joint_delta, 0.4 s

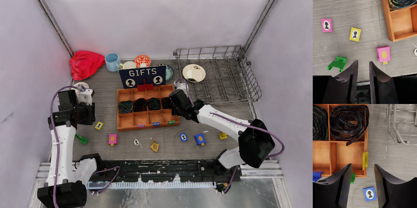R joints 41 82 55 -27 23 28, 289 -110 125, 66 8 -74, 11 -99 0, 37. L joints 9 53 55 -59 11 16, 208 318 193, 56 -9 -82, -16 -99 0, 16. Camera -167 -5 978, 50 1 -87, -1 -100 -2

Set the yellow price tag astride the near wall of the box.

R499521472543500505489 L500500500500500500501
